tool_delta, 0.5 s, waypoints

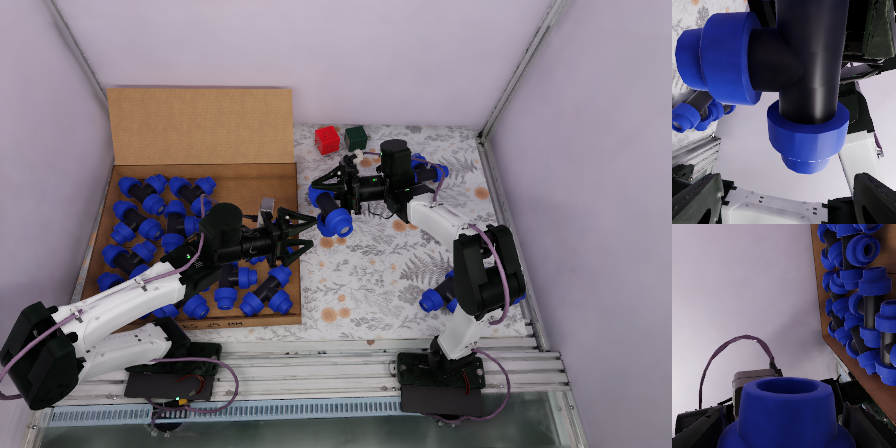R 17 751 505, -98 17 -5, 18 97 -14, 56. L -3 729 395, 92 20 34, 10 -95 29, 63. Camera 989, 6 87 50, 100 -7 0

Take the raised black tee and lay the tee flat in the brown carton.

R504506501498501502484 L501502499500500500499
